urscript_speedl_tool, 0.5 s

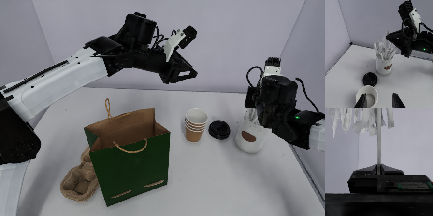R 329 373 536, 29 18 94, -95 9 28, 4. L 90 304 514, 90 36 24, 26 0 -97, 31. Camera 676, 2 66 75, 100 -3 0

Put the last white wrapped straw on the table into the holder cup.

speedl(in_tool([0.030, 0.000, 0.008, 0.13, 0.01, 0.02]), a=5) # right
rq_move(247) # right
speedl(in_tool([0.000, 0.000, 0.000, 0.00, 0.00, 0.00]), a=5) # left
rq_move(167) # left
